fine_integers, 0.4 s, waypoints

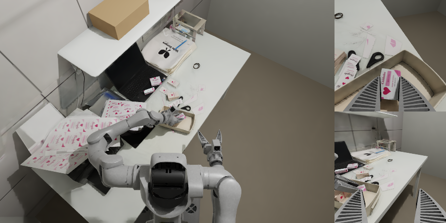R 335 -250 204, 92 2 -38, 2 -100 -1, 119. L 498 -83 74, 41 -53 -74, -80 -61 0, 40. Camera -138 2 1374, 46 1 -89, 2 -100 0
33546,-25025,20433,-25978,-199,-17357,11900,49813,-8252,7370,23896,-11850,9236,4027

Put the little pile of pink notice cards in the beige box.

33546,-25025,20432,-25978,-199,-17357,11900,49826,-8175,4728,23920,-11826,9236,2162
